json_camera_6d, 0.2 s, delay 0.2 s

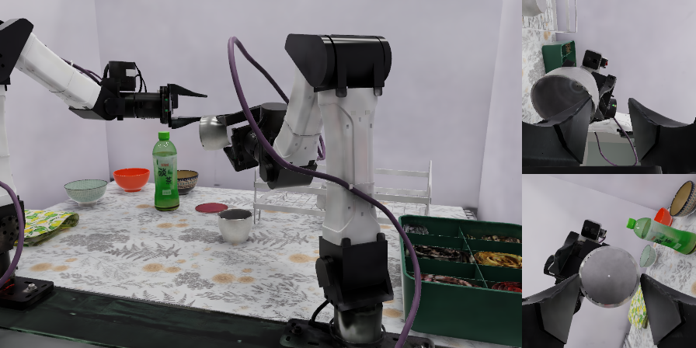R -73 -89 962, -37 -38 85, 16 87 46, 70. L -130 -147 981, 99 0 17, 3 -98 -18, 44. Camera 374, 0 -97 -23
{"right": {"position": [-0.073, -0.089, 0.962], "rotation": [0.916, -0.308, 0.256, 0.163, 0.871, 0.464], "gripper": 0.070}, "left": {"position": [-0.130, -0.147, 0.981], "rotation": [-0.165, -0.181, 0.970, 0.027, -0.984, -0.179], "gripper": 0.044}}

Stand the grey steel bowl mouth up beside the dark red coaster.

{"right": {"position": [-0.068, -0.114, 0.954], "rotation": [0.935, -0.265, 0.236, 0.108, 0.846, 0.522], "gripper": 0.029}, "left": {"position": [-0.136, -0.157, 0.977], "rotation": [-0.184, -0.205, 0.961, -0.011, -0.978, -0.210], "gripper": 0.044}}
